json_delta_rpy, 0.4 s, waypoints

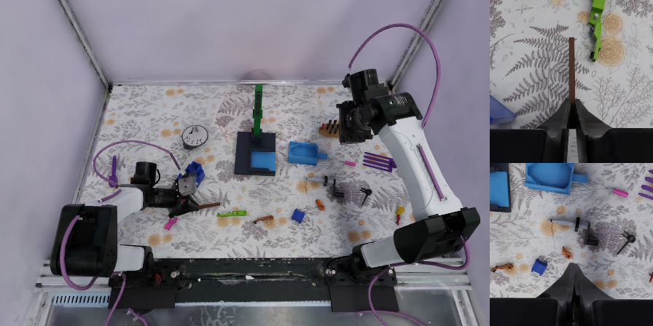R 300 -246 257, 51 3 -86, 2 -100 -2, 0. L 199 172 40, 14 -86 -49, -98 -20 7, 6. Camera -192 20 958, 51 0 -86, -1 -100 0

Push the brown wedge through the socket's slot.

{"right": {"position": {"x": 57.8, "y": 45.3, "z": -25.4}, "rotation": {"roll": 5.6, "pitch": -3.3, "yaw": 2.0}}, "left": {"position": {"x": 46.2, "y": -3.5, "z": 50.2}, "rotation": {"roll": 0.1, "pitch": -1.7, "yaw": -2.2}, "grip": 0.00}}
